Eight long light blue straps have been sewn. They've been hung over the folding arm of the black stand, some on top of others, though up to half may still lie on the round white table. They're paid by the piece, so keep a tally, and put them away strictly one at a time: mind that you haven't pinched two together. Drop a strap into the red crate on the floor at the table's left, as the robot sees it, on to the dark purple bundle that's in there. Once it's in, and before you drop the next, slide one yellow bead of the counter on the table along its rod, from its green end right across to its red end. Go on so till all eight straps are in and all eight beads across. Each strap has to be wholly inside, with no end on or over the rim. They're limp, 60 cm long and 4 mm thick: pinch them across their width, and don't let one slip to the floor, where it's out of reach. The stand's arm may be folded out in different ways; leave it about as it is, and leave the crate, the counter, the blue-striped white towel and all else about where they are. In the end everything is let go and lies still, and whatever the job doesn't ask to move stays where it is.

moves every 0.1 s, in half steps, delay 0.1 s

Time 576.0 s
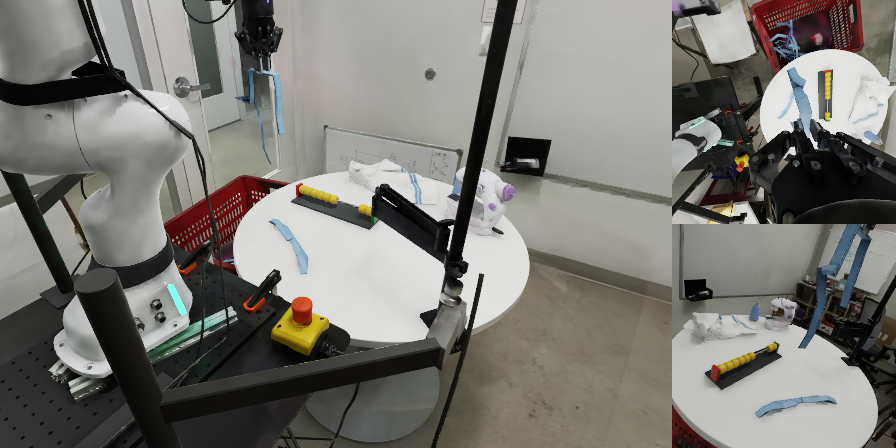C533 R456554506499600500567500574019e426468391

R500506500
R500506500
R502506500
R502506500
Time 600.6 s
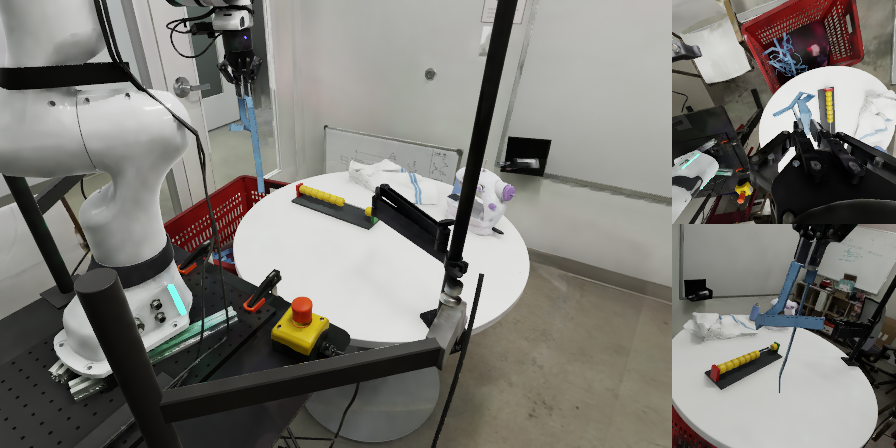C533 R435575528500600502572499570019e417474414

R387518675498480500490
R386532673498478500490
R386546671498478500490
R396580659502480502490
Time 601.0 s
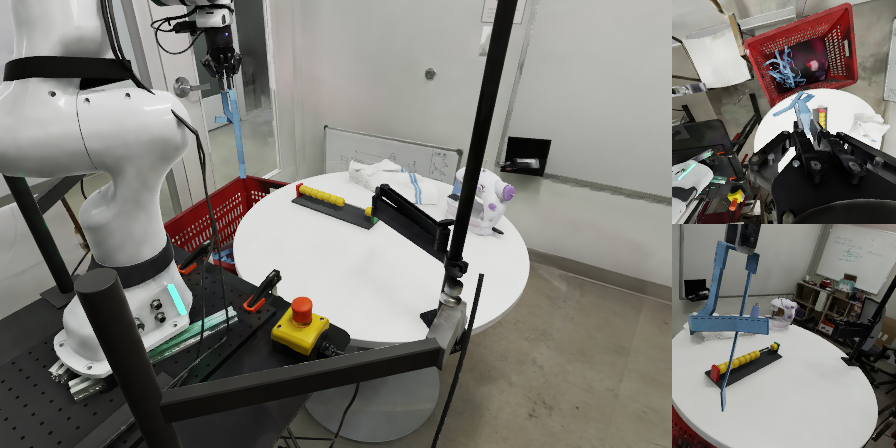C533 R418576549501600501566498575019e409485431

R405610651507480503490
R423646627511482504490
R439666612515484505490
R459666591516486507490
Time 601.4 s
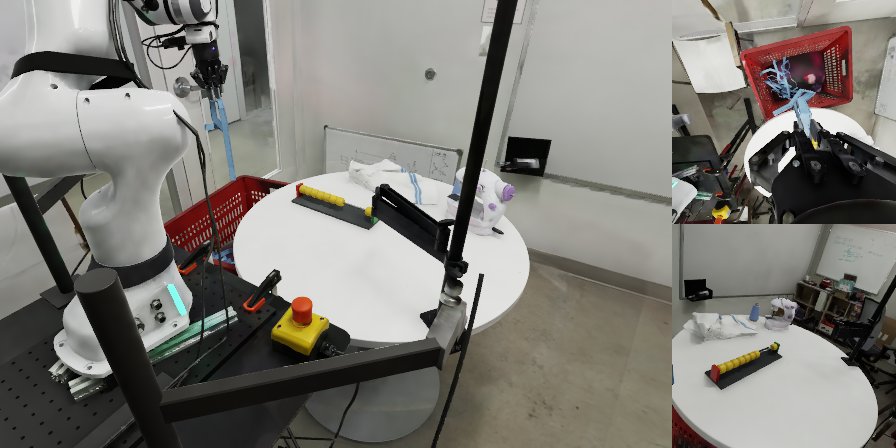C533 R404590565503600504560495580019e403500445

R472654570514490508490
R482624556512492508490
R484598546512494508490
R485570539508494509490
